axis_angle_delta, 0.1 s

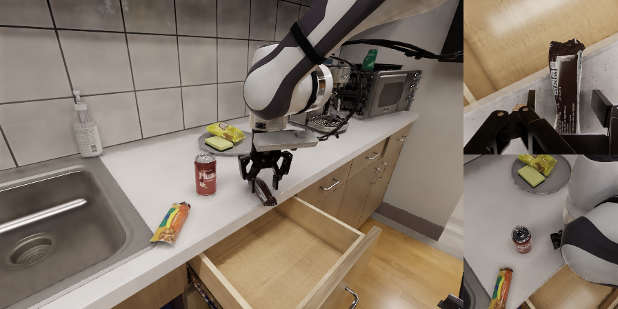R 617 -51 209, -5 1 -100, 47 88 -1, 62. Camera 301 363 545, 66 -62 -42, -67 -74 2

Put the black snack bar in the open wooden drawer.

position: 0.6 0.0 -0.2; rotation: 0.17 -0.93 -0.32 1.7; gripper: 6.2
